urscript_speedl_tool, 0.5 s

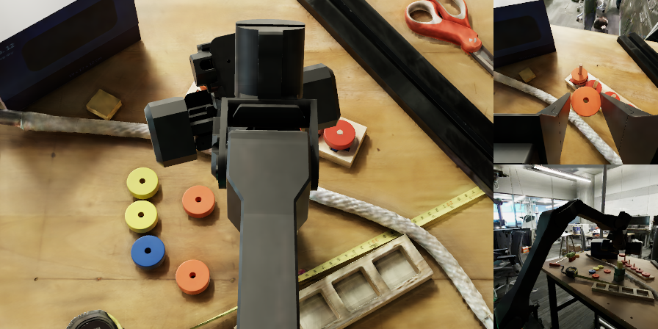R -16 680 449, -20 68 71, 96 0 27, 34. Camera 779, 0 88 48, 100 0 0

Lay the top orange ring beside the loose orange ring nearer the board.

speedl(in_tool([-0.091, -0.065, -0.079, -0.46, -0.02, 0.39]), a=5)
rq_move(173)
